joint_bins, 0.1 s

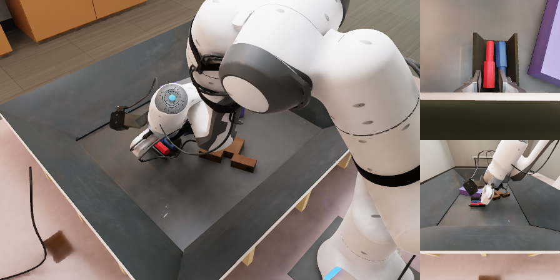R joints 42 35 -38 -127 -57 186 115, 596 91 81, 49 -16 -86, 0 -98 18, 27. Camera -19 480 803, 50 -49 -72, -70 -72 0

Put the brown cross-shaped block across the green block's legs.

105 120 151 124 145 116 116 85
